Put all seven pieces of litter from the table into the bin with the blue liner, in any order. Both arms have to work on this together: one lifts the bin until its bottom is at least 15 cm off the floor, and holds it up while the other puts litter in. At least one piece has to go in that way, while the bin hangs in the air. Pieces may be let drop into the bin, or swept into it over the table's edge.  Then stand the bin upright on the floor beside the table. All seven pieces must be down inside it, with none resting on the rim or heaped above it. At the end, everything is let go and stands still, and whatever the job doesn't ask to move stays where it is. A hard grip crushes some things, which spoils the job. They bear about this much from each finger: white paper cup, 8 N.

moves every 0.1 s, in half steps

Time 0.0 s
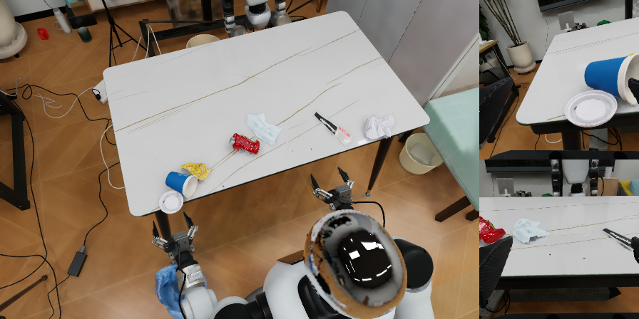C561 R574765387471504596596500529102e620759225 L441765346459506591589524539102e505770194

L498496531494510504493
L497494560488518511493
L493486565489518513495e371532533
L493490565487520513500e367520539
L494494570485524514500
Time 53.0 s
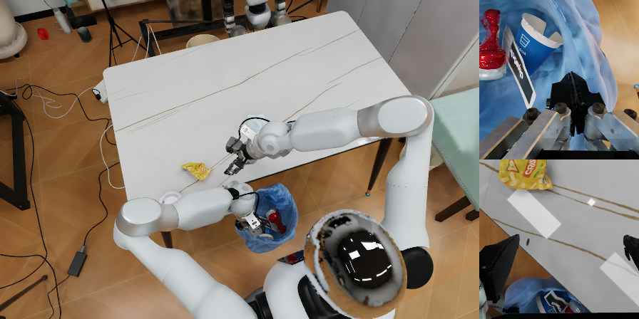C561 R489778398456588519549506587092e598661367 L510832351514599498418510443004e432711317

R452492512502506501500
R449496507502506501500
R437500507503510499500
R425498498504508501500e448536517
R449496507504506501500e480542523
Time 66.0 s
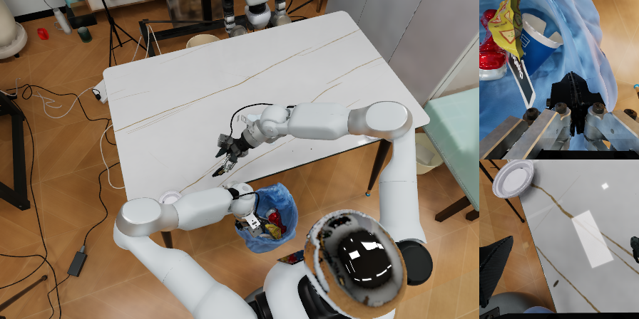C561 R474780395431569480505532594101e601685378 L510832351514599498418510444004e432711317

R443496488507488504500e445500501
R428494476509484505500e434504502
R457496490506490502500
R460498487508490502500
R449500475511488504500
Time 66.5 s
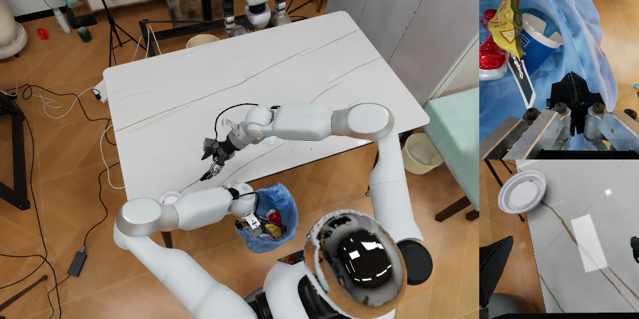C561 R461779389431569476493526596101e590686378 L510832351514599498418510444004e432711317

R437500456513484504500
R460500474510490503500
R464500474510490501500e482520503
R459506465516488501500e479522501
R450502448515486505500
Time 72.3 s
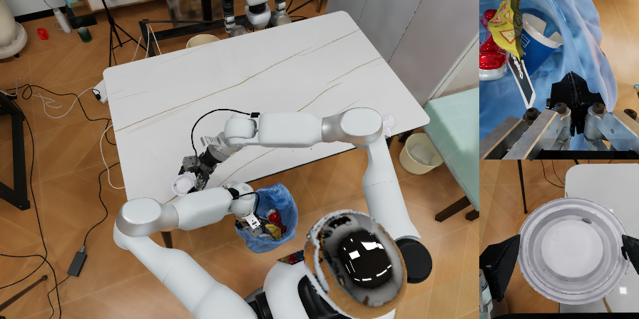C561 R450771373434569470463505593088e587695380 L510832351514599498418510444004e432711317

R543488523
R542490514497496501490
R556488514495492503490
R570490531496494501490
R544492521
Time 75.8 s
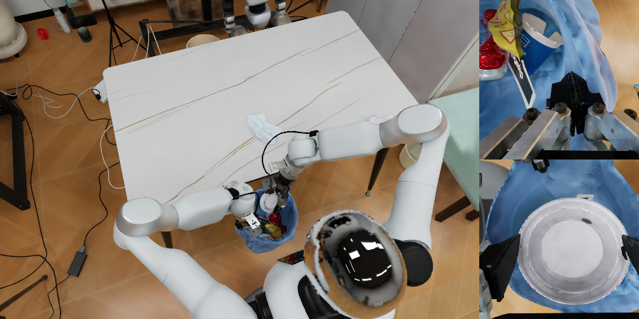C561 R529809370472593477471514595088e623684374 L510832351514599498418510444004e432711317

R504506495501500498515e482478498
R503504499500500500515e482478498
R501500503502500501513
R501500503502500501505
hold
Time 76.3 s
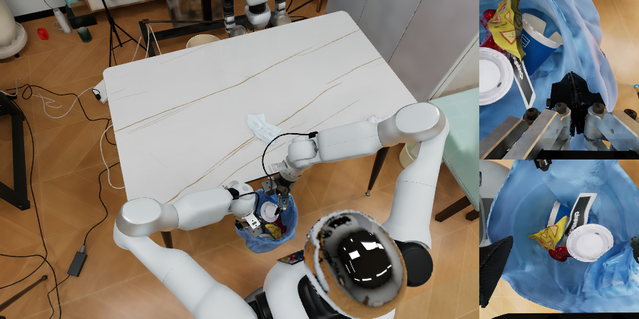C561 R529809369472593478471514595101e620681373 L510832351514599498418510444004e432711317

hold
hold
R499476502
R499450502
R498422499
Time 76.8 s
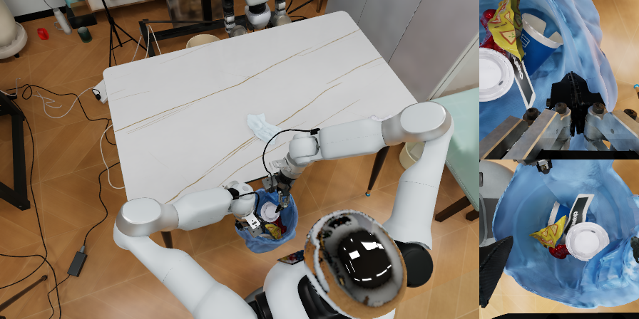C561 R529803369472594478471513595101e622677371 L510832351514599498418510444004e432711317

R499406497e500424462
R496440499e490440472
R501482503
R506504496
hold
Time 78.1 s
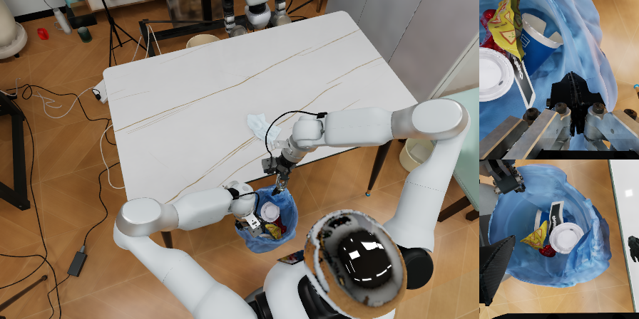C561 R527788382468594488489509599098e620663364 L510832351514599498418510444004e432711317

R494478570508526502500
R493478571508528502500e481472487
R492478575508528502500e467464485
R496482570508524501500
R498486571506526500500
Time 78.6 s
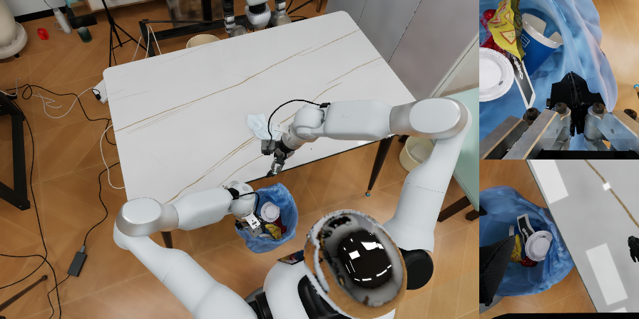C561 R525784397465594499511505599098e617659362 L510832351514599498418510444004e432711317

R495486574506530502500e468482494
R493488565506526502500e459474491
R499490567506526500500
R497490575506530502500
R498492563506524502500
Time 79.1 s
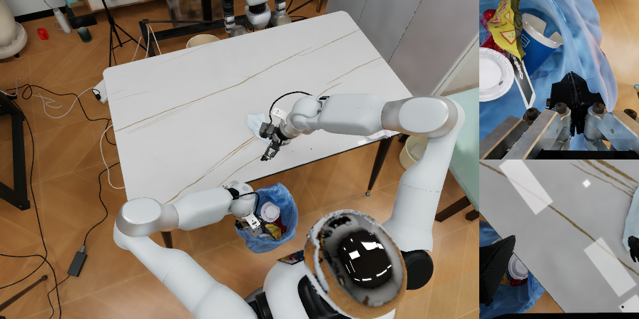C561 R524781414465593512536502593098e611656362 L510832351514599498418510444004e432711317

R495494559506524502500e457486496
R493494567504530501500e444486496
R498494563506524500500
R502496566506526502500
R498500569503532503500
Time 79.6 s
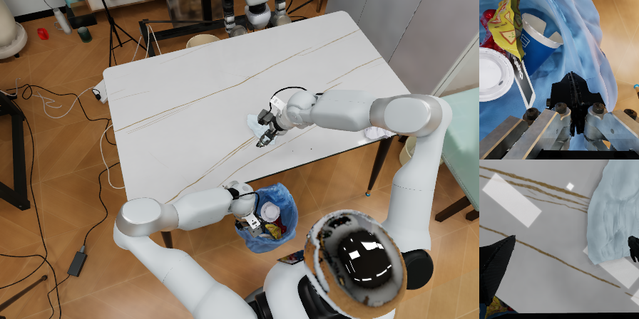C561 R523780429468592524559500581098e602656362 L510832351514599498418510444004e432711317

R498498556504524501500e467504506
R495498555504522501500e467506506
R498500558504526501500
R500500559504524501500
R498498533502512501500
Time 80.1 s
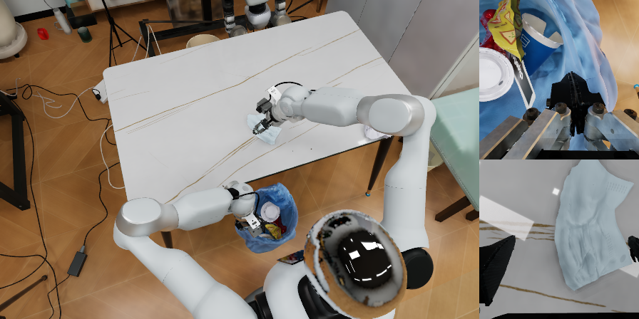C561 R522781442473591532574499567098e596659365 L510832351514599498418510444004e432711317

R498498527502510501500
R497500528502512501500e508520515
R497500528502512501500e511524516
R496498524501510503500
R498498520501508503500
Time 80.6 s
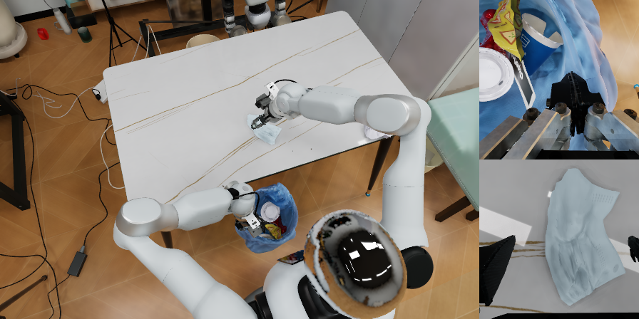C561 R522781448475590535580499560098e596662368 L510832351514599498418510444004e432711317

R498498518502508501500
R498500518502508501500e511520512
R496498518502508501500e516524516
R499500515499506502500
R497498510
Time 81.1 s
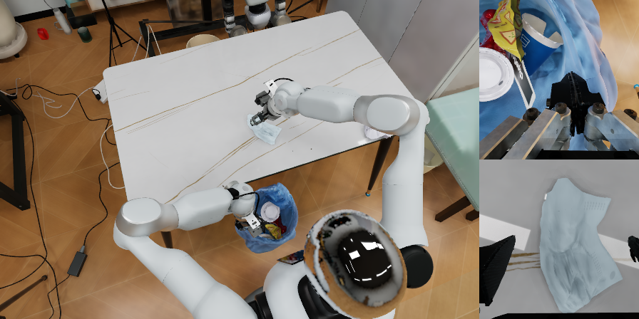C561 R522781451477590537583499555098e597666370 L510832351514599498418510444004e432711317

R498498506
hold
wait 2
R499528510502494501500
R498556520502486501500
R503554518500490500500
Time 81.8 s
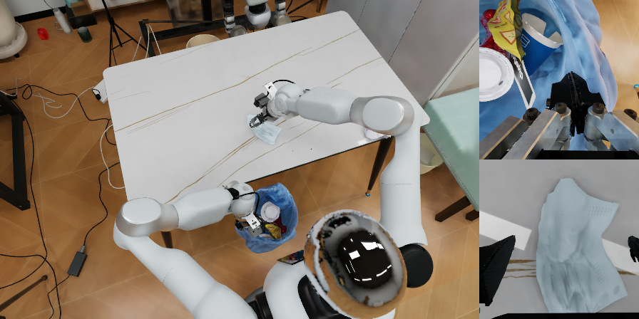C561 R520786453474590536580499560098e597670372 L510832351514599498418510444004e432711317

R503540516
R495534515
R496536507
R496526505
R498512508
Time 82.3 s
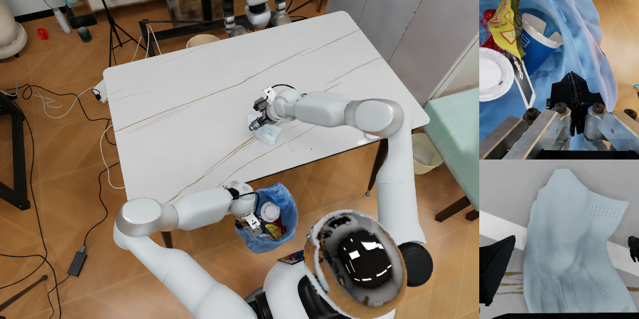C561 R520795455474590535580500560098e595676375 L510832351514599498418510444004e432711317

R498508506
R499504502500500500460
R501500503500500500460
R501500503502500501460
R502500501501500498460
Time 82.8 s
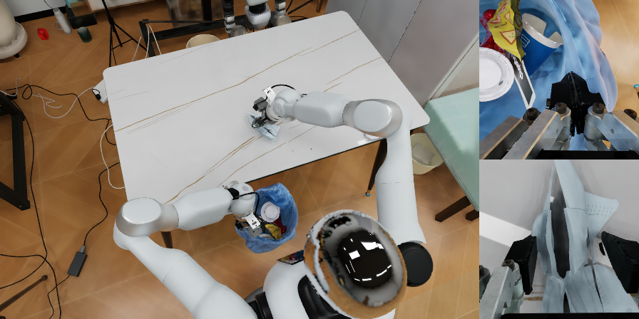C561 R520796456473589536580500560052e594677375 L510832351514599498418510444004e432711317

R503502499501500498460
R502500501500500500460e506504502
R502500501500500500468
R501502498500500500480
R501502498500500500480
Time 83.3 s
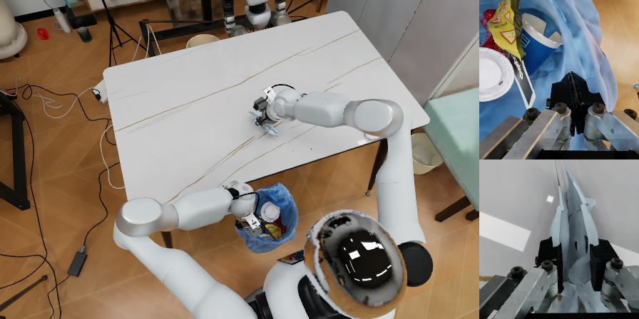C561 R520796456473589536580499560021e595677375 L510832351514599498418510444004e432711317

R501502498500500500480
R499472497
R499442497
R497400503
R498380508
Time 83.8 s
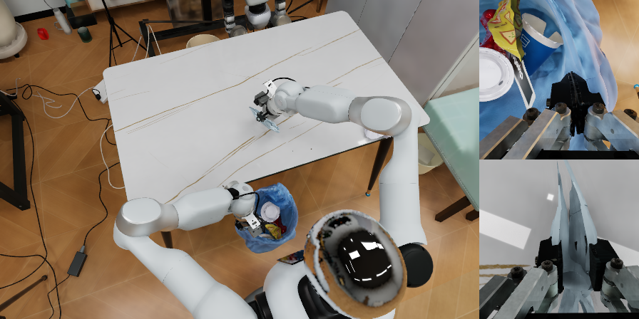C561 R521784455474590535580499560021e596671372 L510832351514599498418510444004e432711317

R496420507
R496470505
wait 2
R501498504
R501498504
R501498503
R501496504
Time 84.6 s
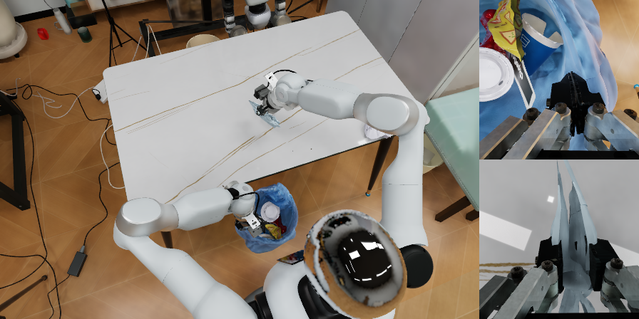C561 R520777455474590536580499560021e598667370 L510832351514599498418510444004e432711317

hold
hold
hold
hold
R504494470501498504490
R509488442501496511490
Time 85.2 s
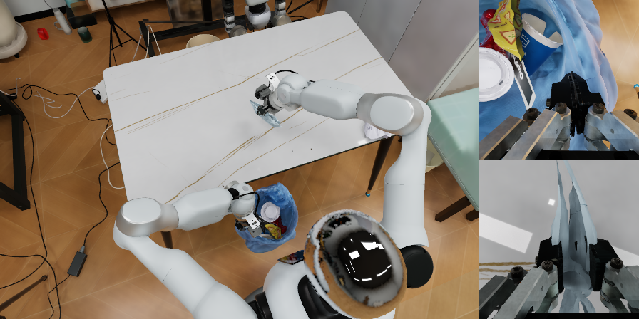C561 R521775453471588537580501561021e601666369 L510832351514599498418510444004e432711317

R512490420498494512490
R507500441496496507490
R504502442498496508490
R507496435501496511490
R512498420498494512490
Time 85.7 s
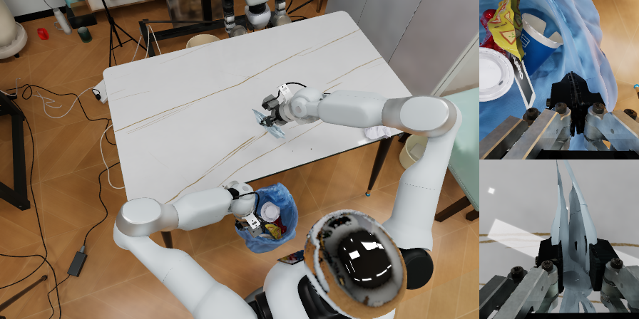C561 R523773439461585536577509563021e615661364 L510832351514599498418510444004e432711317

R505502441498494508490
R506506443499496508490
R505502434501496511490
R510508417498494512490
R504506442498496506490
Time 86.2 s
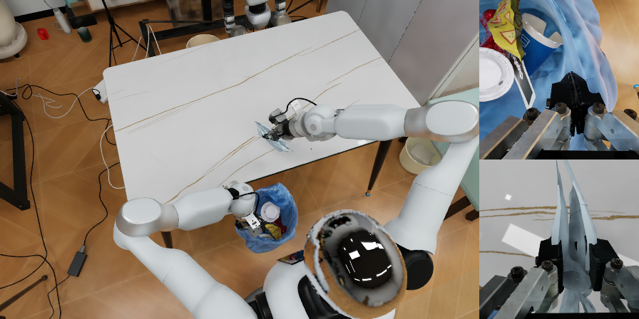C561 R524773426453581535574515566021e626661360 L510832351514599498418510444004e432711317

R504512442500496506490
R502510435503494511490
R509520416500494513490
R504514442498496506490
R502516442498496506490
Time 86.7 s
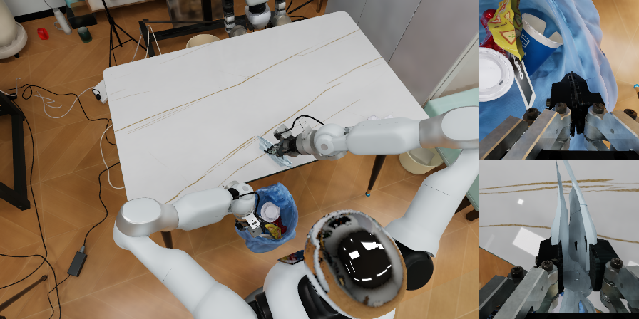C561 R525775411445576534570520569021e636664357 L510832351514599498418510444004e432711317

R503518440503496511490e544530493
R506530418501494511490e551540493
R504522442498496506490
R501520446500496506490
R500524443503496509490
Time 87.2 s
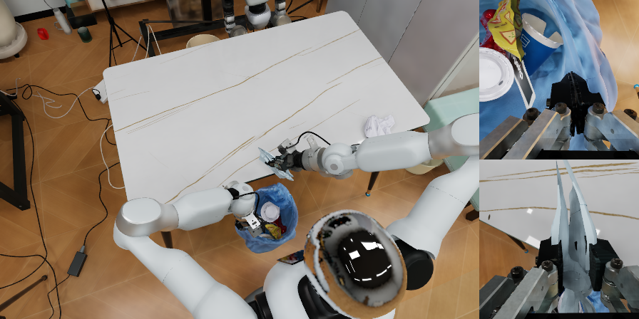C561 R526779398438570535566523571021e644670356 L510832351514599498418510444004e432711317

R503540419501494511490
R503526446500496506490
R504528449498496506490
R499530445503496509490
R504540436500496506490
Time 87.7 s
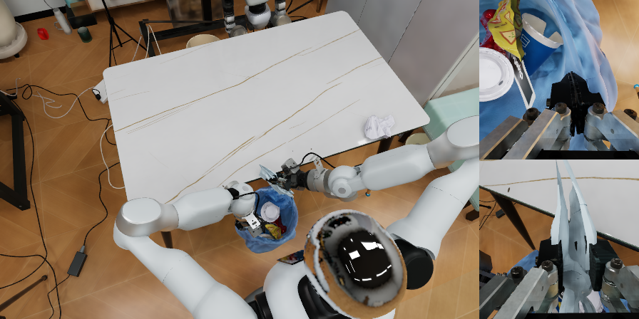C561 R526787384431564534561526575021e647677358 L510832351514599498418510444004e432711317

R502540435500496506490
R501540439503496509490e501550521
R504542438502496507490e499550521
R504532451500498506490
R500520468
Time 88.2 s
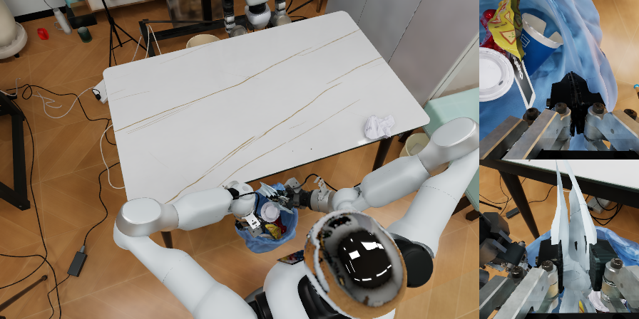C561 R526795372426558534557528577021e646686363 L510832351514599498418510444004e432711317

R502516480
R499504491500498500540
R500502494499498502540
R499500496500498500540
R500502500500500500540
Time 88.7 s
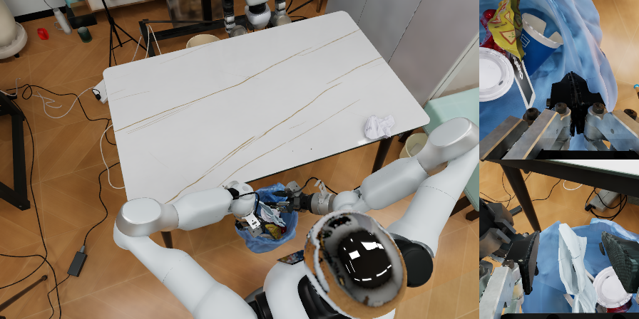C561 R526796370425558533556528578058e645687364 L510832351514599498418510444004e432711317

R500500500500500500527
R500500500500500500516
hold
hold
hold
